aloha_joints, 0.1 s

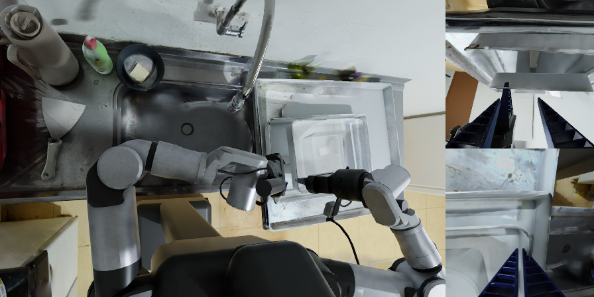R joints 79 -97 -92 -128 60 -80 -70, 212 -331 149, -10 20 -98, -8 98 20, 8. L joints -96 28 -63 -109 80 50 -113, 242 -247 194, -2 -72 -70, 99 7 -10, 58. Camera 304 191 897, 2 -31 -95, 0 -95 31
[-1.672, 0.495, -1.098, -1.905, 1.393, 0.874, -1.978, 0.56, 1.387, -1.699, -1.602, -2.234, 1.041, -1.389, -1.213, 0.08]

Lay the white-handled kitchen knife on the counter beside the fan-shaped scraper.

[-1.767, 0.497, -1.180, -1.880, 1.382, 0.870, -2.009, 0.56, 1.387, -1.699, -1.602, -2.234, 1.041, -1.389, -1.213, 0.00]
